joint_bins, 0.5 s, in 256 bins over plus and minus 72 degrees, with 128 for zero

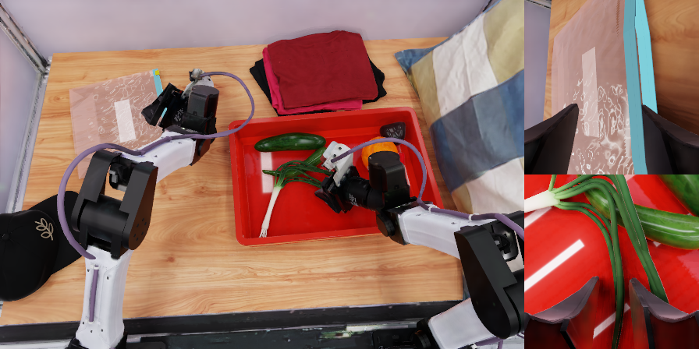R joints 15 97 33 25 -30 -22, 342 -140 22, 53 66 -54, 78 -62 0, 28. L joints -22 136 90 7 -53 24, 547 244 39, 73 57 -38, 8 -63 -77, 55. Camera 11 17 866, 40 -2 -92, -5 -100 0

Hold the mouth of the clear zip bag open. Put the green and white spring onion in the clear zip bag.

128 128 128 128 128 128 78 128 128 128 128 128 128 162
